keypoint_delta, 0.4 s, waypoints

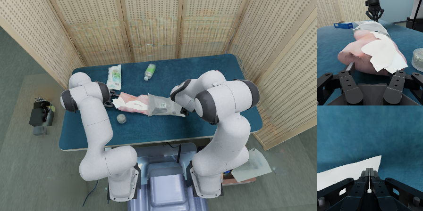R 141 1150 566, -27 96 -1, 6 0 -100, 1. L -322 1153 663, 96 26 -9, -12 10 -99, 59. Camera 1194, -2 88 47, 100 2 0

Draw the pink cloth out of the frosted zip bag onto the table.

R500505500503500494502500503 L489499501505496537495503460
